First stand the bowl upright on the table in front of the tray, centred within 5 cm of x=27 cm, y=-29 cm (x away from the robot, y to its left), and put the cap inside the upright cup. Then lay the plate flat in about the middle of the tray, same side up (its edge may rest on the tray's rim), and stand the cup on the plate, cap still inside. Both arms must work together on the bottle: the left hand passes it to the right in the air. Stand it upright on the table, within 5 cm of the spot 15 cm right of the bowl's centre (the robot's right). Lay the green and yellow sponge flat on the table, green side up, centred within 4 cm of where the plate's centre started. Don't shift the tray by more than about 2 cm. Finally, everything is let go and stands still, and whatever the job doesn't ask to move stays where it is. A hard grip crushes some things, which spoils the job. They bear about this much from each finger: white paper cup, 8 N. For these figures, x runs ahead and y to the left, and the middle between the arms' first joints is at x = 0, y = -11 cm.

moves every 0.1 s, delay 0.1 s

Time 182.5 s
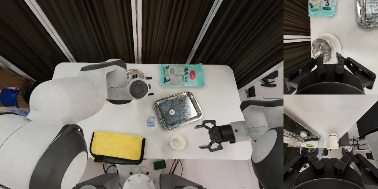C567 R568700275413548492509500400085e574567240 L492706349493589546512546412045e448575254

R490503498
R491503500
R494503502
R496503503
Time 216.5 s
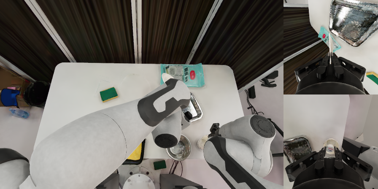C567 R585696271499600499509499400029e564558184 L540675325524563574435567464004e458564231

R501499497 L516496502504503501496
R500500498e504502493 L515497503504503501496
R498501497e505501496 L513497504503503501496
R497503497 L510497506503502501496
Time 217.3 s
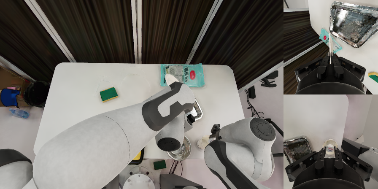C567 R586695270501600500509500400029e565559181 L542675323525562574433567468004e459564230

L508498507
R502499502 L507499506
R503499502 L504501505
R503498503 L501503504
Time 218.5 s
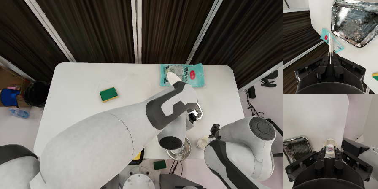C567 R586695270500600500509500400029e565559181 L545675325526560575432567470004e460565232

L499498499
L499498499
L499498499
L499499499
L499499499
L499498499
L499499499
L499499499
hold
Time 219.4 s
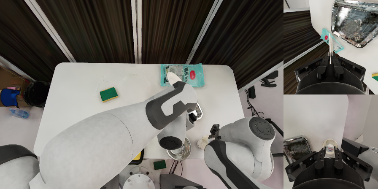C567 R586695270500600499509499400029e565559182 L545675325526560575432567470004e460565232

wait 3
R499505500
R498510500
R498511500
R497513499
R497513498
R496512498
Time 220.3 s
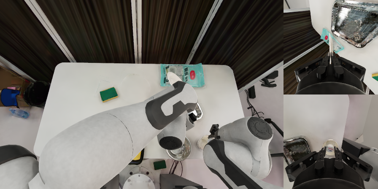C567 R586698270501600499509499400029e566558185 L545675325526560575432567470004e459565231

R496512498
R496512498
R496510498
R496508498
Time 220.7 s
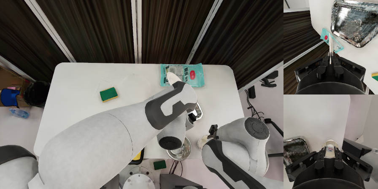C567 R586700270501600498509498400029e566557189 L544675325526560575432567470004e459565231

R496505498
R496503499
R495501499
R495501499
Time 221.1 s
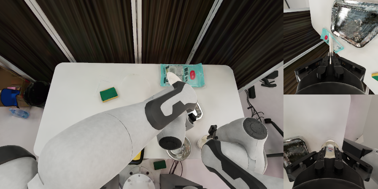C567 R586702270501600498509498400029e566557191 L544675325526560575432567470004e459565231

R495501499
R496501498
R497500499
R498499500
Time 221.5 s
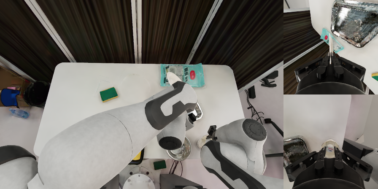C567 R585702270501600499509499400029e566557191 L544675325526560575432567470004e459565231

hold
hold
hold
hold
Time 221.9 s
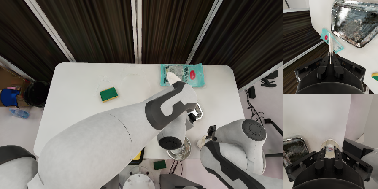C567 R585702270500600499509499400029e567557191 L544675325526560575432567470004e459565231

hold
hold
hold
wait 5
R500500498
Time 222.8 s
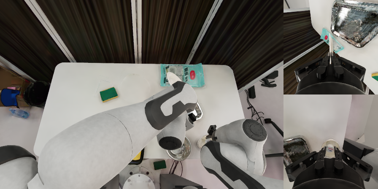C567 R585702270500600500509500400029e567557191 L544675325526560575432567470004e459565231

R500501498
R500501497
R500501498500500501514
R500501498500500501506
R499501498500500501506
R499501498
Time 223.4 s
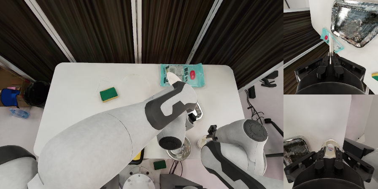C567 R585702270500600500508500400036e567557191 L544675325526560575432567470004e459565231

R498501498
R498501498
R498501498
R499501498
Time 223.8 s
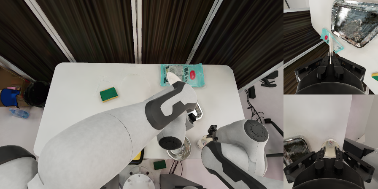C567 R585702270500600500509500400035e568557190 L544675325526560575432567470004e459565231

R499501498
R499501498
R499501498
R499501498
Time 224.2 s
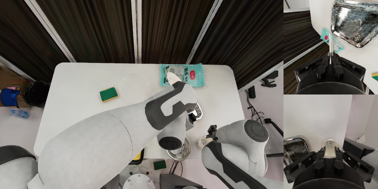C567 R585702270500600500509500400035e568558190 L544675325526560575432567470004e459565231

R499494498499500505500
R498487498498500511500
R498480500498500517500
R499472508500500520500
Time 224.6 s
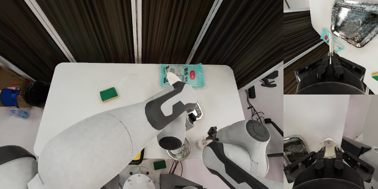C567 R584702267495600496508497400035e570558187 L544675325526560575432567470004e459565231

R504468515502500521500 L509503490
R508468518503500521500 L519506480
R511474519503500519540 L527509470
R514480518503500516540e507498514 L532511466
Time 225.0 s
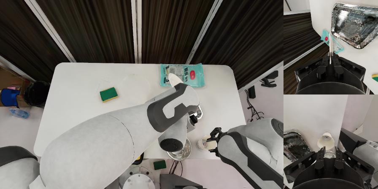C567 R583696265474596494509496400036e574560180 L547675322528560575432567471004e460565231

R516484518502500514540e505496522 L533513464500497500496
R516489518502500509537 L524511475500497501496
R521494518501500510525 L521518478500496501496
R525497518501500511513 L520524480500496501496
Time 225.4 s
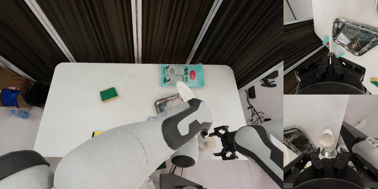C567 R583691266459591495509499400078e577561180 L556677311529560575432568472004e463565228

R528500518500500510500 L518525482500496501496
R535502518499500511500 L514534487499497501496
R538503519498500513500 L510539493499497501496
R542504519498500514500 L500540498499497501496
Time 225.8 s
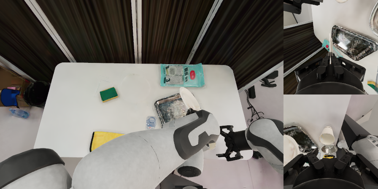C567 R585690266445583495509500400085e580560187 L560683305528560575433568471004e467567229

R546507520498500514500 L493538500
R548511520498499512500 L487532499
R548516520498498511500 L481528496500498500496
R546523519497496510500 L476526495497495497496
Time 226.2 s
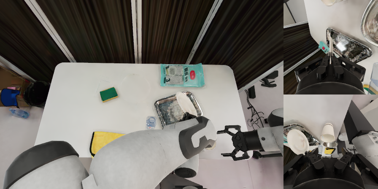C567 R590688267426568497506502400085e578559210 L558693303527561575433567469004e471570232

R543528517497496511500 L474525494495493495496
R539533516498497513500 L473527495492491493496
R534533516499498514500 L472531495490491493496
R528529516501499510500 L476528496491493496496
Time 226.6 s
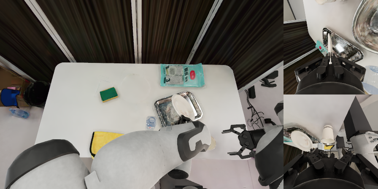C567 R598691267417555492508497400085e574568241 L553699301527562574440571463004e471570233

R522524517503499505500 L479529496490495496496
R516518518504499501500 L483529497490496497495
R512513519505499500500 L486529497490496497495
R510511519506500499500 L488528497491496498495
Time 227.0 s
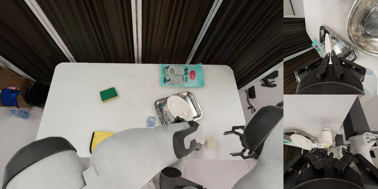C567 R601694267413548490509495401085e579577253 L548703300527565571446571455005e470571234

R510512518506500499500 L490526497492497498494
R509512514505500499500 L491525497493498498494
R507512507 L491525498493498498494
R505510502 L492525498492498498494
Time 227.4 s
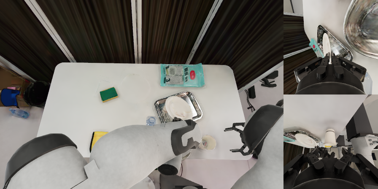C567 R603695271413549492509500400085e579578254 L546706300528567569450571451006e470571236

R503506500 L492525498492498499494
R501502500 L494522498493498500493
L496520498495499500493
R499496501 L498518499496499500493
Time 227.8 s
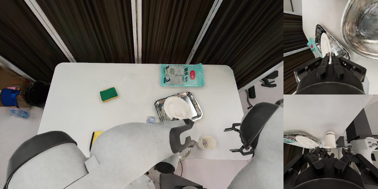C567 R604698271414550492509500400085e580581256 L545708299528569567452570448007e470572237

R498496501 L498517499496499500493
R498496501 L498516499496499501493
R498496500 L498516499496499501493
R498496500 L499515499496500501493
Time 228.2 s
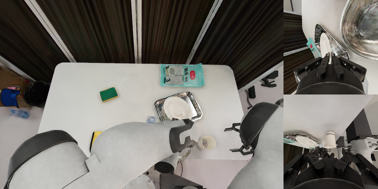C567 R604698271414550492509500400085e580581256 L544709299528570566453570447007e470573238

R498496500 L500511500
R498496500 L502506501
R498497500 L503501502
R498498499 L504497502
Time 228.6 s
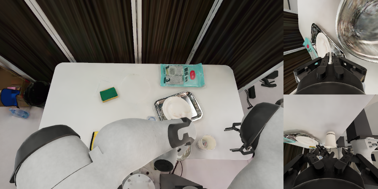C567 R604698272414550492509501400085e580580256 L543713299527572564453568443008e471574240

R498499498 L503496501
R498500497 L502496500
R498500498 L501497499
R499501498 L501497499
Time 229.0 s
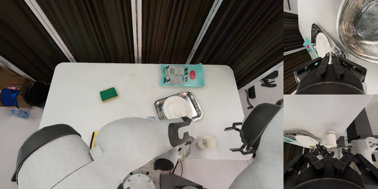C567 R604697272413549493509501400085e580580255 L544713299527572564452568444008e471575241

L501497499
L500497499
L500497499
L500498499
L500498499
L500498499
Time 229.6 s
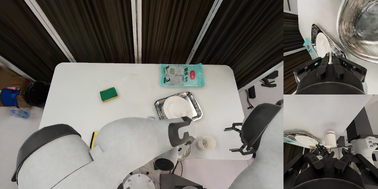C567 R604697271413549493508500400085e580580255 L544713299528572564452568444008e471575241

L500498499
L500498499
L500498499
L500498499
L500498499501500500514
L500498499501499500513
L499498500501499500513
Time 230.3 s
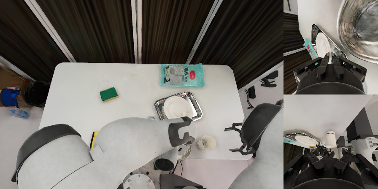C567 R604697271414550493508500400085e580580255 L544713299528572564452568444013e471575241

L499498500
L498498501
L497498502
L497498502
L497498502
L497498502
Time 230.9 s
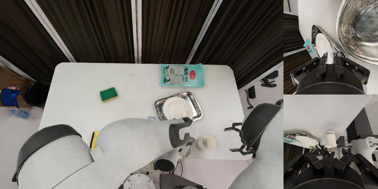C567 R604697271414550493509500400085e580580255 L545713299528572563452568445022e471574240

L497498502
L498499501
R497510499499499503500 L496493494
R493520499499500507500 L494486488
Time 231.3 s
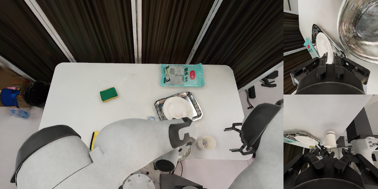C567 R604697271414550493509500400085e580580256 L544713299527572564452568444022e470574240

R488533498498500511500 L493479482
R485545497498500515500 L492473479
R490541498499501514500 L494477482
R489535501501501512500 L494470485496502502500
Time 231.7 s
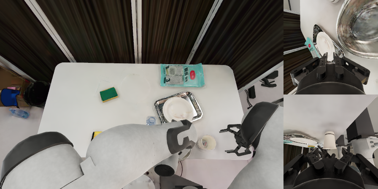C567 R599703270411544490510498401085e582583258 L542708295526571565453568444022e468570235

R487528503502501510500 L494464488491503504500
R485520506502502508500 L495461490489503505500
R483513508503502506500 L494454496487504504500
R482509508503502505500 L493455498487504504500
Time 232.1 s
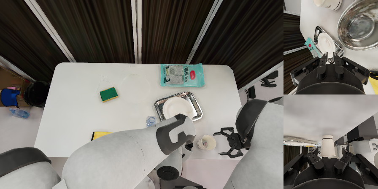C567 R594710268408538488511496401085e584590263 L541698291523577560450562439022e462565229

R487507507504503504500 L493466500489504503500
R484507505504503504500 L493469500490504503500
R488506506504503503500 L495479498492503502500
R489506506504503503500 L497484497493504501500
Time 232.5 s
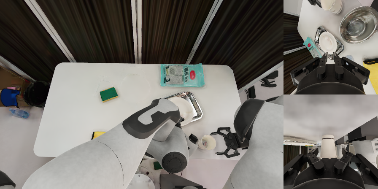C567 R591710268407536488512496401085e584590264 L539687291519584550447552433022e454561222

R487506506504503502500 L498481498493503501500
R489505507504503502500 L499481498493504501500
R486505507504503502500 L498473500492504502500
R489505507505503501500 L497475501494503502500
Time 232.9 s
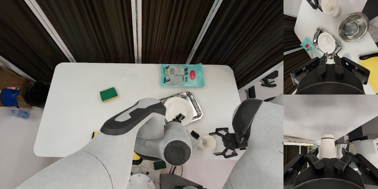C567 R589711267407535488512496401085e583590264 L538681291517589542445544429022e451559217

R486505507505503501500 L496467501492503504500
R488504507505503501500 L498475500494503503500
R484503507505503501500 L491472499489504505540
R481503507505503501500 L484469501485504507540
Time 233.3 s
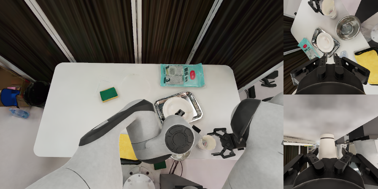C567 R586711267407535487512496401085e581590264 L535674290515593533443535426023e447557211

R483503507505503501500 L487473504487504506538
R487503507504503501500 L481480509488503506525
R492503508504504501500 L477490509489503505513
R495504509504504501500 L475498508488503505500
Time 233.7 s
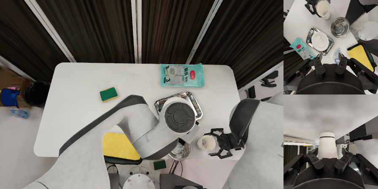C567 R582711267407535487513496401085e580588263 L528668289508598518439519423061e443557208

R497504509504504501500 L479500509490503504500
R497504509504504501500 L483500509492502503500
R498504507504503501500 L488500509494502503500
R498503504503502501500 L491500509495502502500
